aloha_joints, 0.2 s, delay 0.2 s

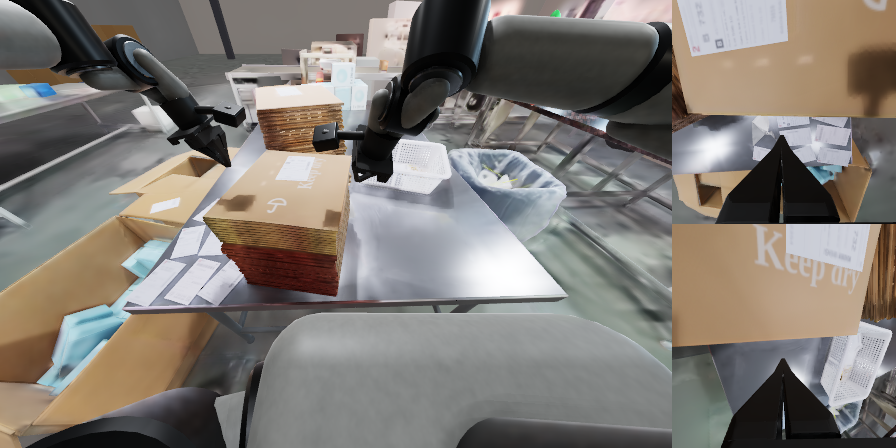R joints -83 42 -57 -133 43 79 -30, 422 10 270, 35 20 -91, 93 -7 35, 0. L joints -104 66 -92 -78 28 -11 -78, 469 317 282, 7 -25 -97, -98 15 -11, 0. Torso joints 517. Base. Camera 63 61 499, 69 0 -72, 0 -100 0
[-1.817, 1.159, -1.598, -1.368, 0.497, -0.188, -1.369, 0.00, -1.443, 0.725, -0.997, -2.319, 0.751, 1.373, -0.519, 0.00, 0.517, 0.000, 0.000, 0.000]

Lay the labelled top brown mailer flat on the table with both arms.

[-1.782, 1.138, -1.616, -1.369, 0.484, -0.181, -1.310, 0.00, -1.431, 0.699, -1.059, -2.282, 0.784, 1.328, -0.420, 0.00, 0.517, 0.000, 0.000, 0.000]
